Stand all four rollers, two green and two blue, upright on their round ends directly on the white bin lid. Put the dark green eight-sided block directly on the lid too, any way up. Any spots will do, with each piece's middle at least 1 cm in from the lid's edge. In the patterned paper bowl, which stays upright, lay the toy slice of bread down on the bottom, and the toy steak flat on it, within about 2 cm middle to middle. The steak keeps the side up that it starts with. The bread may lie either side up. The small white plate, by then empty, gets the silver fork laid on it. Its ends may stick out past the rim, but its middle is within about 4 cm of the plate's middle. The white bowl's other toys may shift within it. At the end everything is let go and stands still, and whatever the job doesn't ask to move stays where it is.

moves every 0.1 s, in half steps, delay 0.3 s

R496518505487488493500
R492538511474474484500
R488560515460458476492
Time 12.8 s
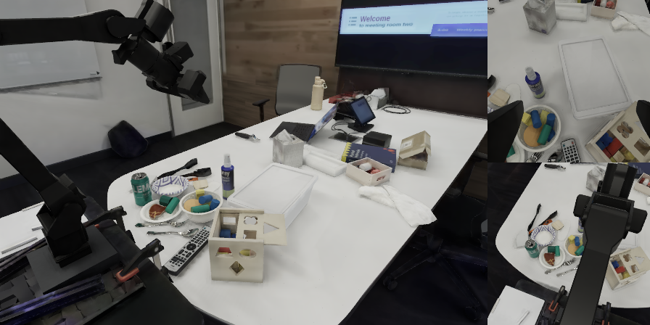C526 R472541427553567552571500429087

R485568519454450472492
R485572519451448472495
R483574520451446472500
R483572520453444471492
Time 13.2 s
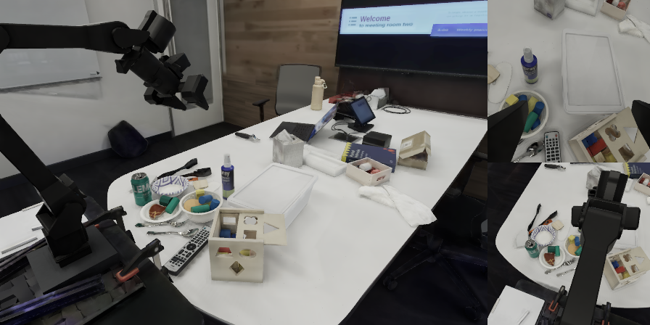C526 R471549429550571550582479447078

R483572520454442472500
R484572522454440472492
R485572519455442474500
R485574519455440474492
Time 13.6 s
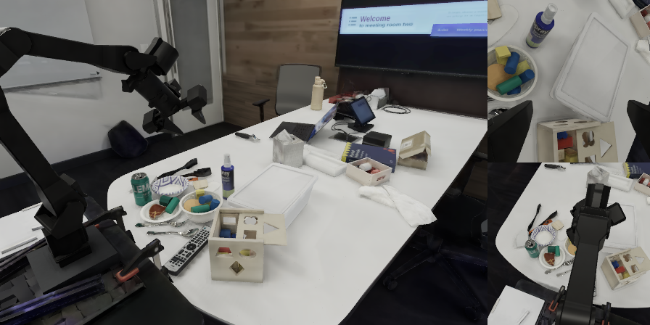C526 R467564433546577544588452493069

R485574519455440474500
R484572522456438476493
R483570520456438476500
R485572519457438478493
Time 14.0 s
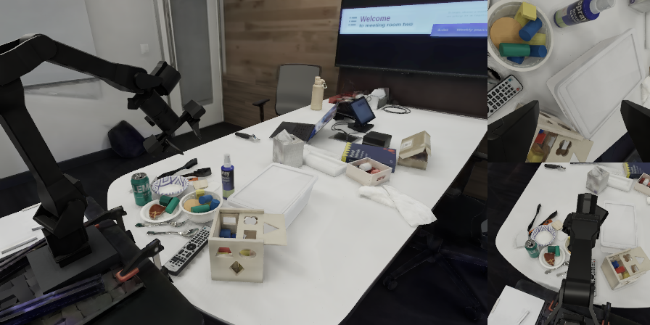C526 R464579436542582538570444544060

R485572519457436478500
R483570520458436479494
R485570519458436479500
R485570519458434481492
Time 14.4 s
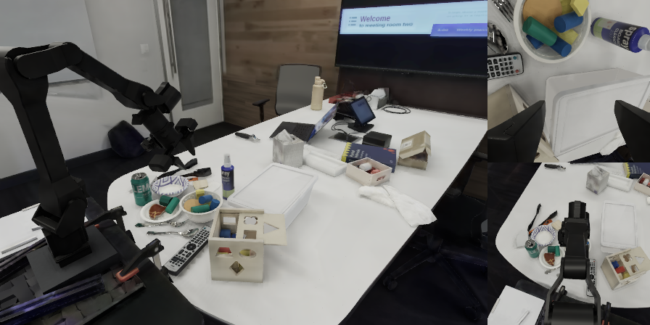C526 R461593440540587530533455583050

R485570519458434481500
R491578521462438484494
R497586524466444486500
R508572520480466492500
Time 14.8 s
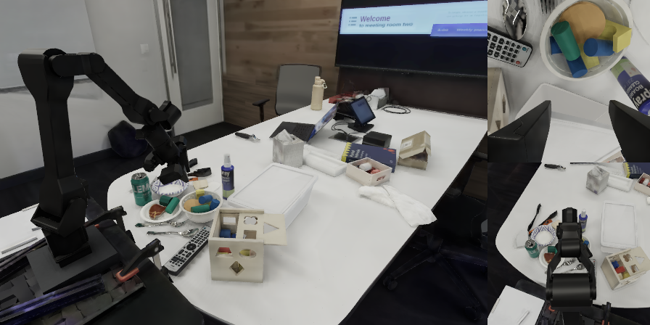C526 R457608443539589523487481597041

R516554514493486495500
R512526510
R503508505
hold
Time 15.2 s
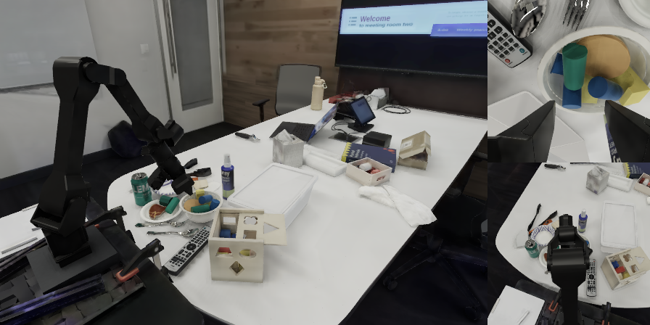C526 R457623446538591518455501589038

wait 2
R514520504508502507500
R526540507515502512500
R533556507519502515500
R531562508519500515500
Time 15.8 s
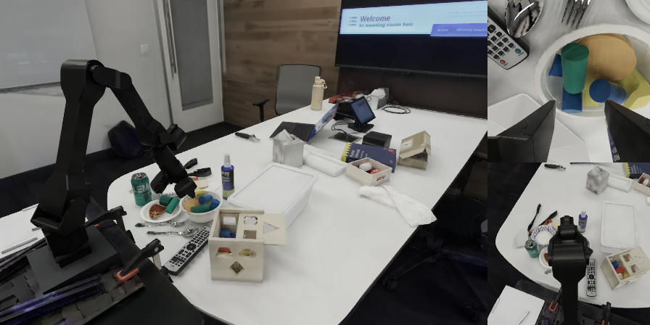C526 R459626447539590519456500590038

R519558510512500510500
R510550511505500504500
R504538512
R502528508
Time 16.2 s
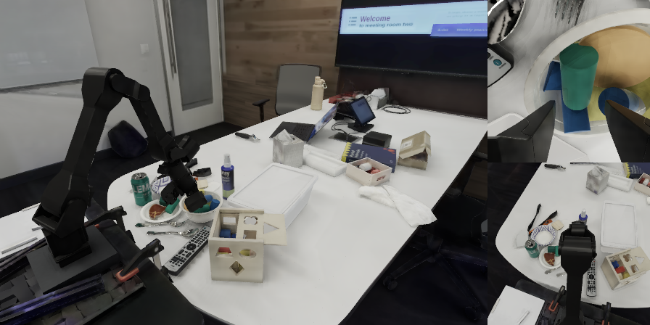C526 R465636448530591529458485590038

R503512505
R499504503
R498502501500498500474
R498502501500498500474
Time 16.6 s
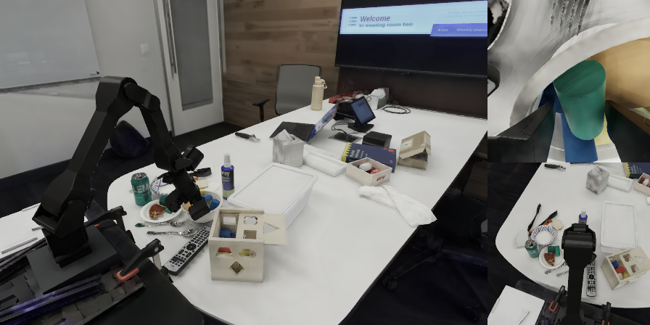C526 R465643450529591530458484589038

R499502498500500500485
R499500498500500500487
R499500498500500500487
R500500500500500500487
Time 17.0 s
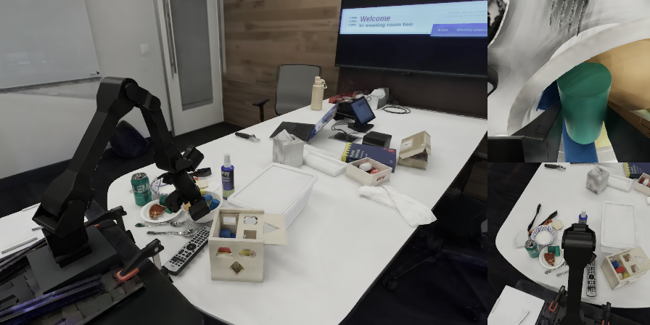C526 R465644450529591530458484589026

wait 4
R502474495
R504448486
R518430491513522507490
R530426500525544514490
R540434511535558520490
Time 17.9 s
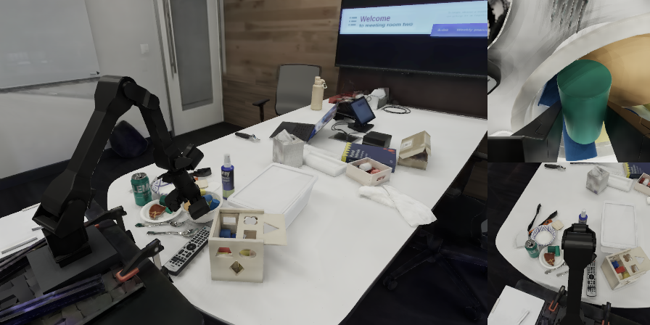C526 R466641449530591530458484589026

R542444519538562521490
R542454521539562522490
R545454521542560523490
R549458524543558525490
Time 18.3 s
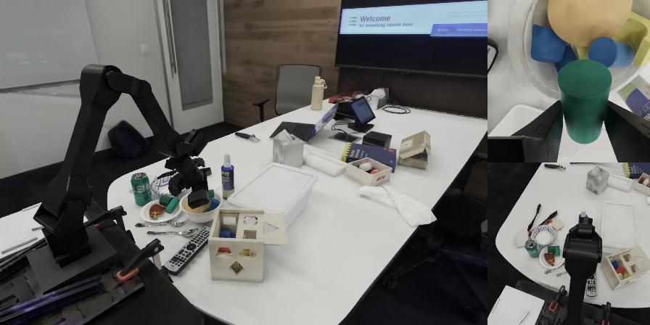C526 R472627450531588536488466593026

R551462523541558526490
R553468524542556528490
R554472526544556529490
R559476526544554529490
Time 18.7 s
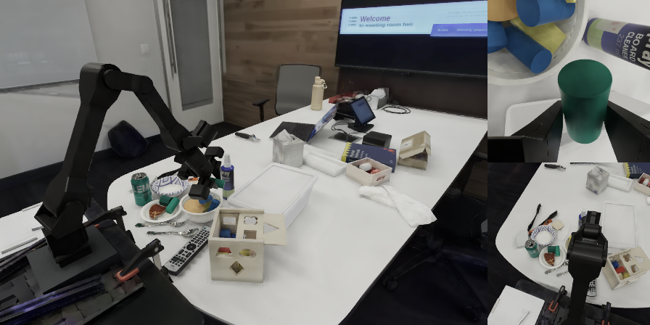C526 R481619455536582545532444576026

R560478527545554530490
R562478528546552532490
R562478528547550534490
R562478528548548536490
